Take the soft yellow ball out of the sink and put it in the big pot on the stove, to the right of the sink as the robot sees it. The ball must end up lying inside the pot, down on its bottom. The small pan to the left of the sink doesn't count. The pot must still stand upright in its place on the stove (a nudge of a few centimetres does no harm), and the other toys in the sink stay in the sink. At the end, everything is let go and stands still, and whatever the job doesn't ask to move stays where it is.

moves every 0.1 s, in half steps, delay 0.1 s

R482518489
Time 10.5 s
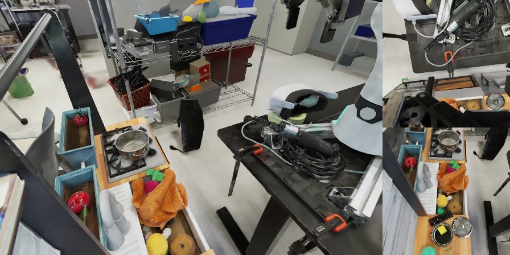C538 R557522355516598513532508405089e661437374

R461538476498502502500
R445556465499502504500
R438566458499504504500
R435570454499504504500
R435568452499506506500
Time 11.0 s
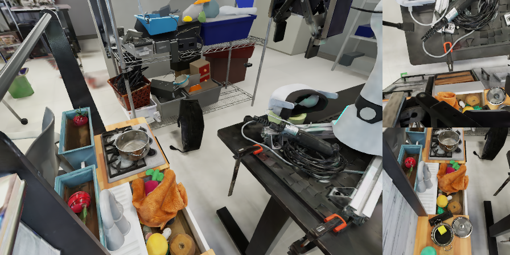C538 R549530351513598513532508405089e653434372

R435568450499506506500
R435566450497506507500
R453546461499506504500
R451546464499506504500
R445546461497506507500
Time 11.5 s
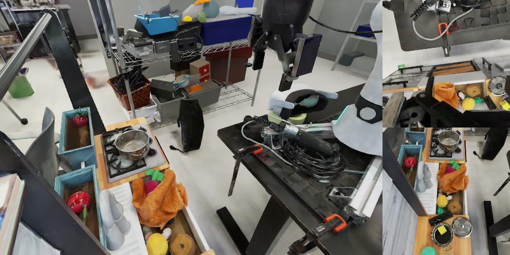C538 R539542344509599512530509405089e640431368

R434552457497506509500
R449540464497506507500
R447544462499506506500
R443548461497506509500
R434556457497506509500
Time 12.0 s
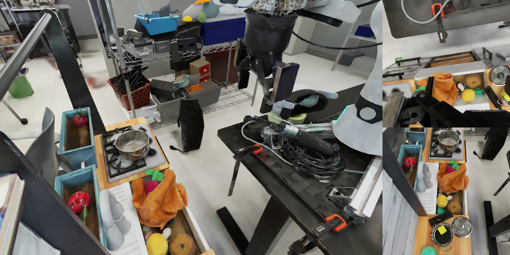C538 R530551339503599510528508404089e629431365

R448544466499506506500
R446550467501506506494
R439552466499506508494
R432560461500504510500
R446546471501504508500
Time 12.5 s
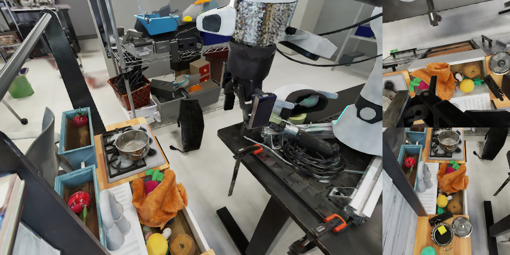C538 R522560333499600507525507403083e618431361

R444552471501504508500
R440554468502504510500
R433562463500504512500
R446550471501504508500
R446554469501504508500
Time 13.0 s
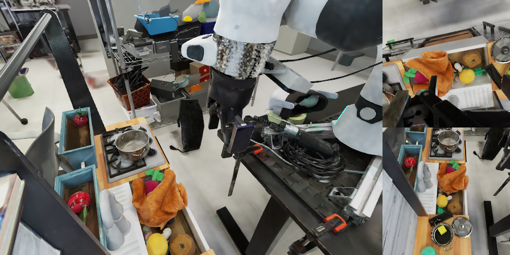C538 R513571328493600507523508403083e605435357

R440558468499504508500
R433566463500504510500
R447552473499504508500
R445558473499504508500
R441562474500504510500
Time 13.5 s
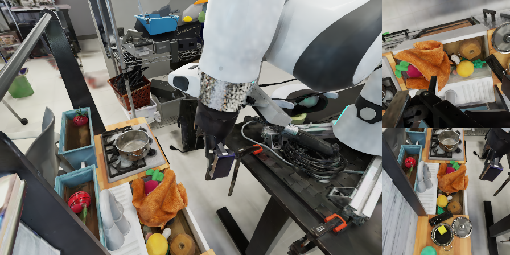C538 R505582322489599505521507402083e593441353

R432568471500506512500
R445554477501504508500
R445560475501504508500
R441564476502504510500
R434572473500504512500
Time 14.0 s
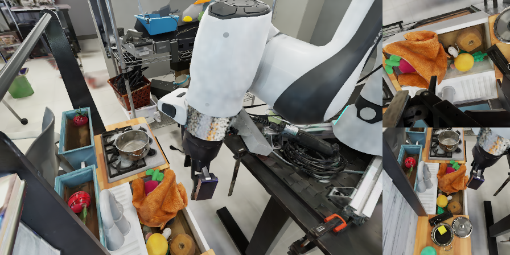C538 R498592318484599505518507402083e583448348

R448558479501504508500
R448566479501504508495
R443568477501504508495
R439576474500502510500
R450562480501502508500
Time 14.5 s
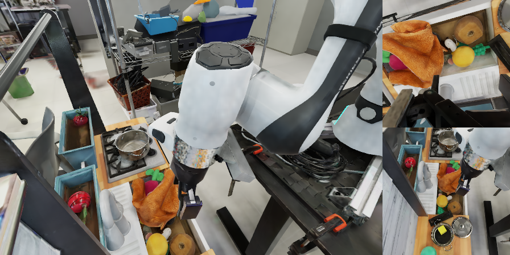C538 R491604314480598504516507402078e574457342

R450568482501502508500
R448574483501502508500
R446578481501502508500
R455562483501502506500
R459558487
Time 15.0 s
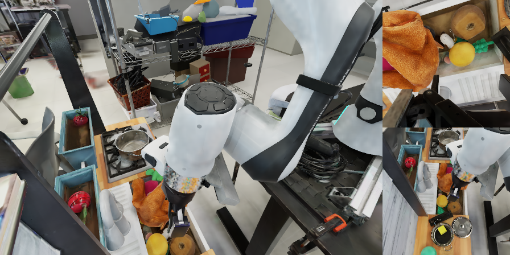C538 R485617311478597504515507401078e567468337

R461552488
R464546490
R466542492
R470534493
R475530494
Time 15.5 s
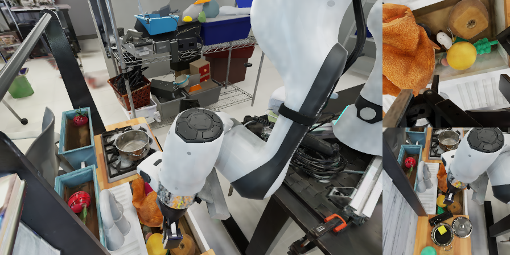C538 R482625310478597504515508401078e563476335

R477524496
R479522496
R479522496
R481522497
R481520497
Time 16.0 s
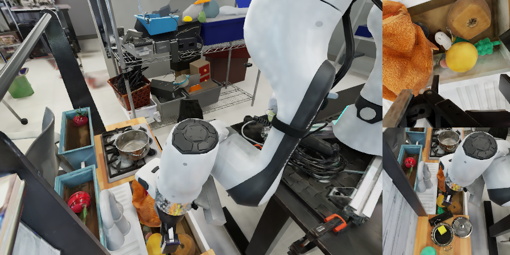C538 R480629309478597504515508402078e561480334

R483514497
R483508497
R486504498
R486502498
R487502498
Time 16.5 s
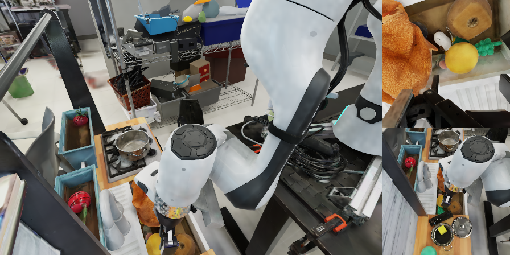C538 R480631309477597504515508402078e561482334

R487502498
R490502500
R492502499
hold
hold
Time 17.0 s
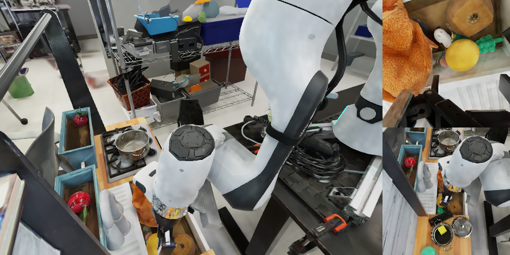C538 R478631309476597504514508401078e560483333

hold
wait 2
R495526505502498502500
R489552508
R485580507
R482594503503498504500
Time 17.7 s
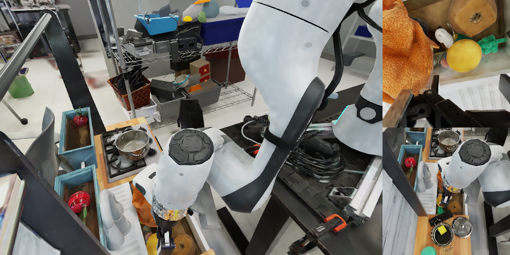C538 R478636310476597505515509402078e560487332

R478592500
R481566495
R481554493
R481544493
R481538495
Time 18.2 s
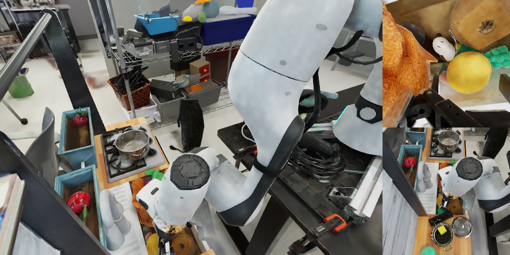C538 R476649310475597506516510402078e557499330

R483536497
R486532498
R487528498
R490524500
R490522500
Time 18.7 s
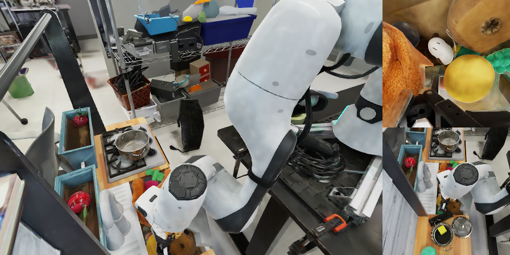C538 R474654309474596506516511402078e556505330

R492522501
R492520501
R492514503500504498460
R494510503500504498460
R495506505500504498460
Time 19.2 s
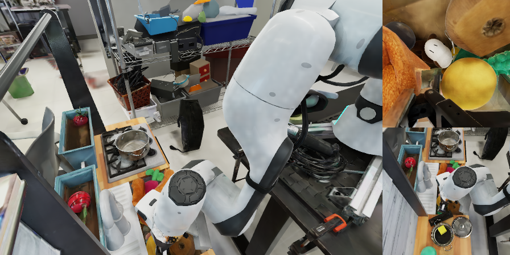C538 R474657309474596506516511402065e556508330

R497504505500504498460
R499502504502504498460
R499502504502504498460
R499502504502502498460
R501502504
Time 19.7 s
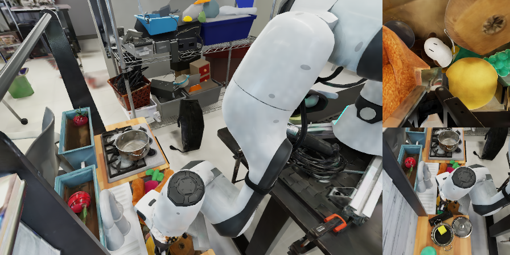C538 R473657309474596506515511402057e556509330

hold
hold
hold
hold
hold
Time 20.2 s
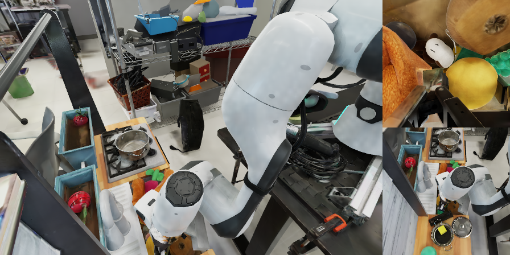C538 R473658309474596507515511402057e556509330

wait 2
R504482501
R506464501
R507432507
R513400514
R515366530
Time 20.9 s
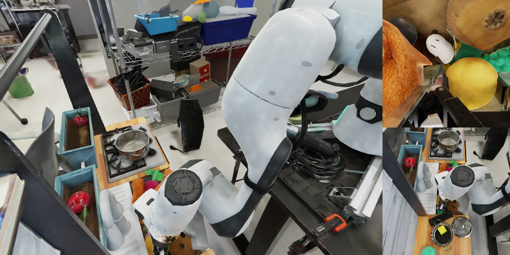C538 R472654309474596507515511402057e557505331

R518340544499498496490
R513364538
R505358552495496497490
R508362568495494493490
R509368586494490489490
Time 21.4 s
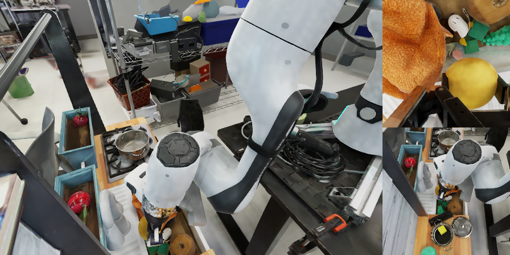C538 R470633316474596507516512402057e558487337

R503368601494486489490
R493376613492484489490
R488386620492482489490
R488408610494482491490
R490428595495484493490
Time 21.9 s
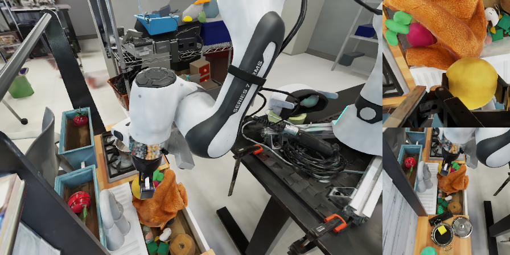C538 R463614338480598502524507403057e559474356

R490444581495486493490
R498462547495490495490
R488468547495490495490
R481470554495490495490
R471468568495490495490
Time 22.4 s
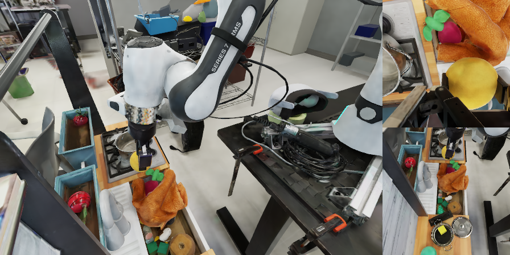C538 R461608352484599499531504405057e560471369

R473474555495492497490
R468482560496492499490
R466490563495492497490
R459494570495492497490
R465496555496494499490
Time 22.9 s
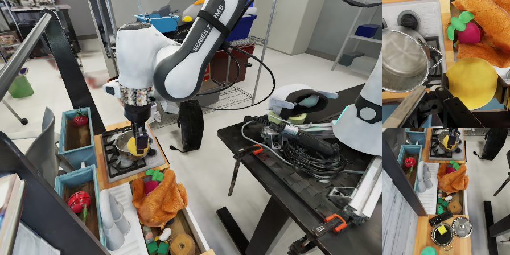C538 R456604364486599498536503407057e560472376

R459500558496494499490
R458502562496494499490
R453504567496494499490
R460502553496496501490
R462506549
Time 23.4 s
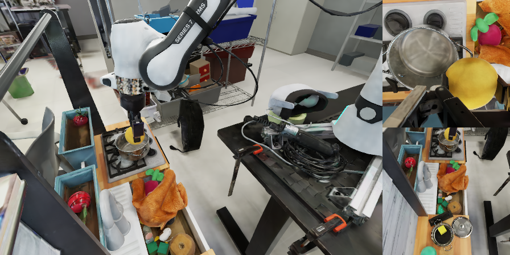C538 R450604378489599496539501408057e558478382

R465508543
R466508538
R468506536
R472504527
R475502522
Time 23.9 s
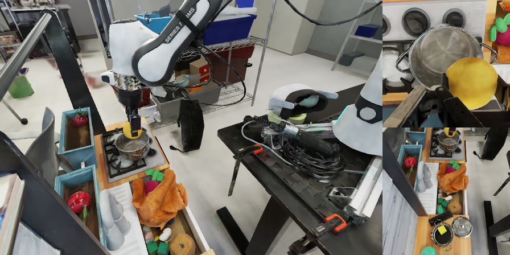C538 R446606386489599496540501408057e557483385

R479500518
R481500518
R483500517
R483500517
R483500519
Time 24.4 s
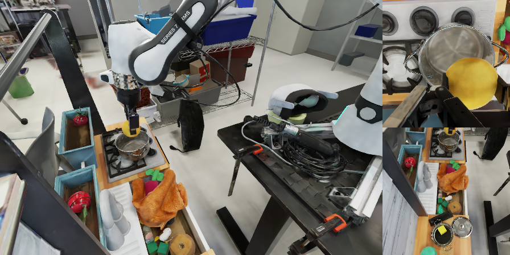C538 R444607389489599496540500408057e556486386

R484498513
R487498508
R490496504
R492496501
R492494501
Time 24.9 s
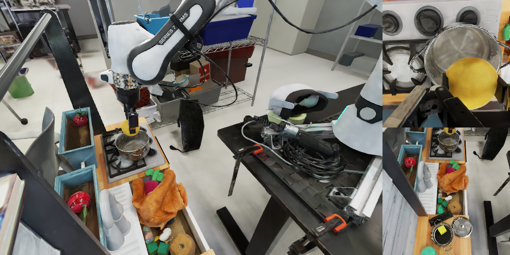C538 R443608391489599496540500408057e555488387

R492494501
R494496501
R496498503
hold
hold
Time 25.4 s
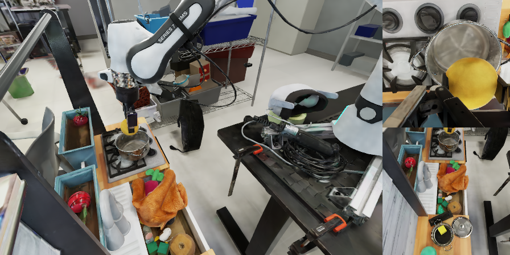C538 R442607391488599494539500408057e555489387

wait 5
R502522500
R502546498
R500570498
R496580499
R488576500
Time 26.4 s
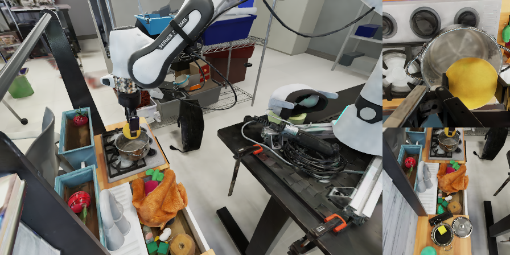C538 R444614390490599493539497408057e554492388

R482564501
R480550503505500505490
R480540503505500505490
R481530505505500505490
R483524505507500507490
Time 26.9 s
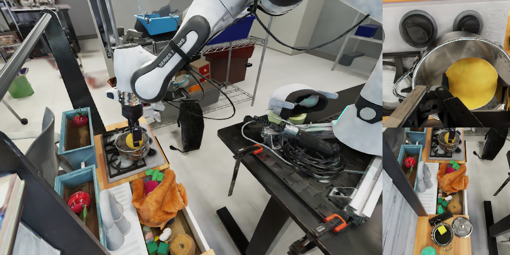C538 R444624390491599492539496408057e553500388

R483522505507498507490
R485522505507498505490
R487522506507498505490
R487522506507500505490
R489516506507500505518
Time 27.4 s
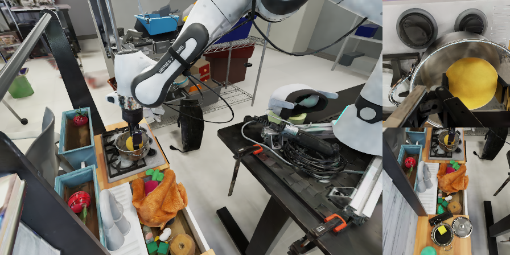C538 R444628389490599491539496408057e552504388

R487510506507500505518
R487506506507498505518
R487504506507498505512
R489502506507498505500
R490504504507500505500
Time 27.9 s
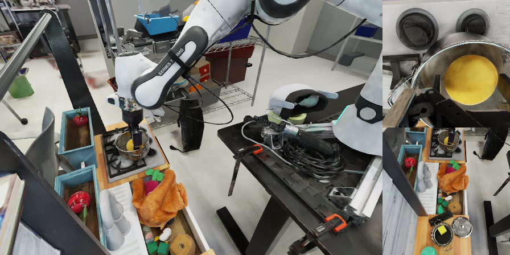C538 R443629390490599492539496408075e552505387

R492504503507500505500
R494504501
hold
hold
R503498504
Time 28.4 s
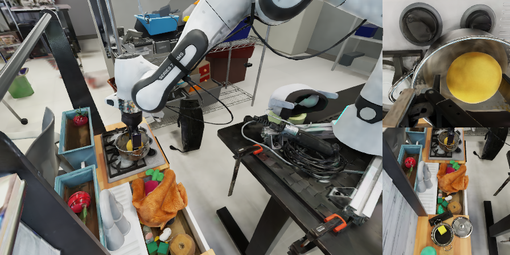C538 R442629390488599495541500409075e552505386

R503498504
hold
hold
hold
hold
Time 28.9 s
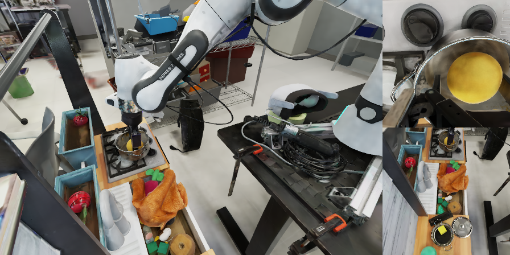C538 R442629390488599495539500408075e552505386

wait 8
R502498498
R502498498
R502496498
R502496498
R502498498
hold
hold
R500474500
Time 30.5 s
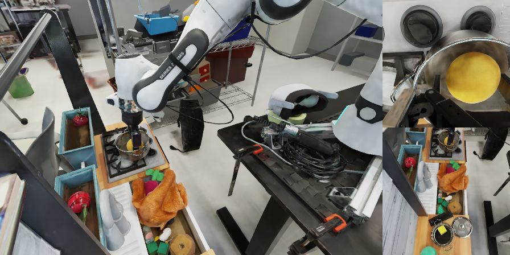C538 R442629390488599495539500408075e552503386

R500448500
R507412503
R513384506
R528372509499500496511
R542370511499500494511
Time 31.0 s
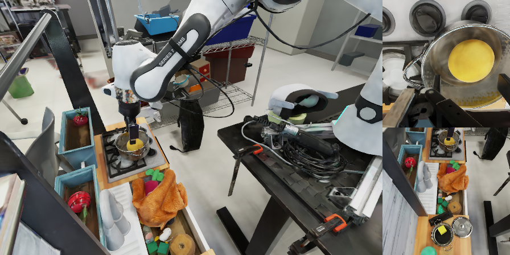C538 R440615391485599495540501408077e554494387

R555386513499500492512
R563402512497500492500
R554440505497500492500
R540470499497500492500
R527490493497500494500
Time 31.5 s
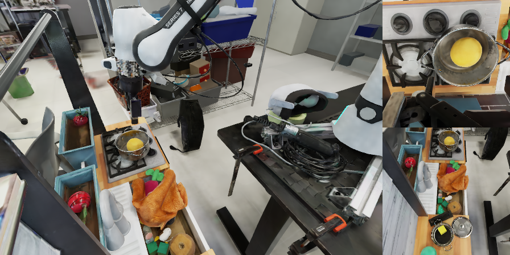C538 R447598395486599496540502408089e560479389

R517500491495500495500
R509502492495502497500
R503500495
hold
hold
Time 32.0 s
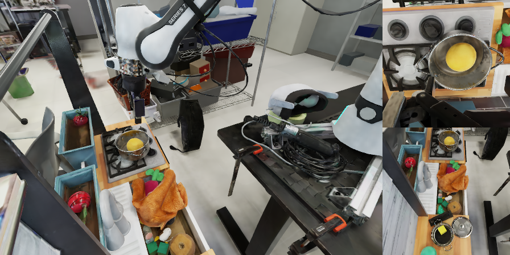C538 R449598393487599495539500408089e561477389

hold
hold
hold
hold
hold
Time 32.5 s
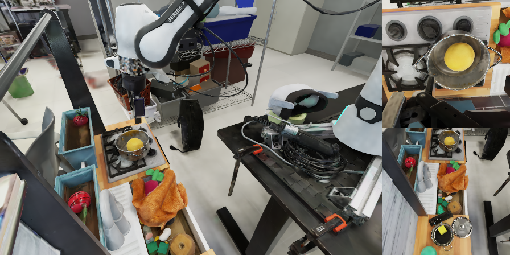C538 R449598393488599494539499408089e561477389

R496500503
R496500503
R496500503
hold
hold
hold
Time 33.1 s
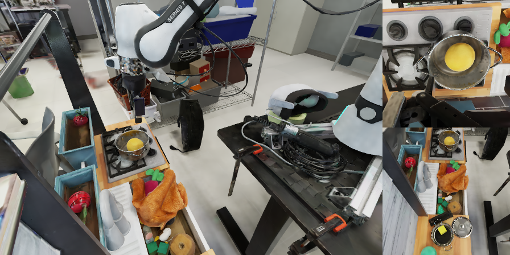C538 R449598394488599494539499408089e561477389

hold
hold
hold
hold
hold
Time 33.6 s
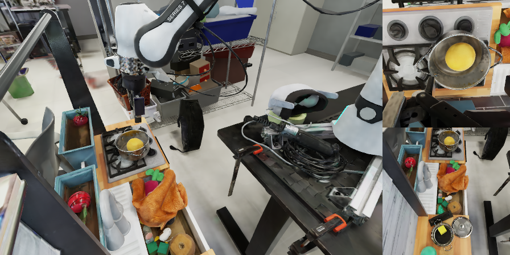C538 R449597394488599494539499408089e561477389

hold
hold
hold
hold
hold
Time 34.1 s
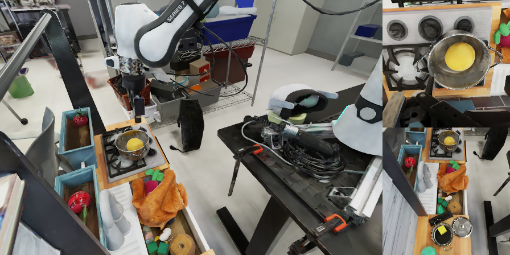C538 R449598393488599494539499408089e561477389

hold
hold
hold
hold
hold
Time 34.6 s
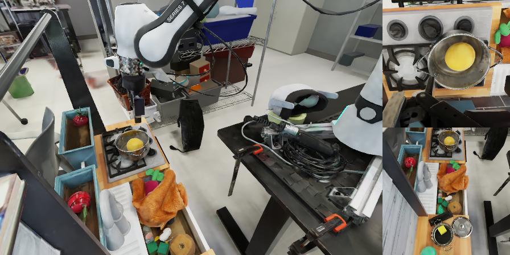C538 R449598393488599494539500408089e561477389

done
